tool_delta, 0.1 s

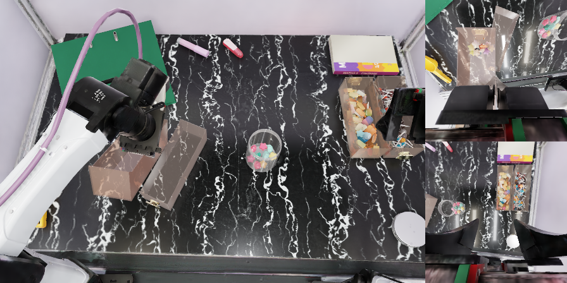R 377 605 315, -7 70 71, 100 7 3, 87. L -144 636 272, 9 95 29, 98 -4 -19, 2. Camera 850, -2 91 42, 100 2 0

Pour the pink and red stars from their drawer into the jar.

R500500500500500500500 L498575470486486478498
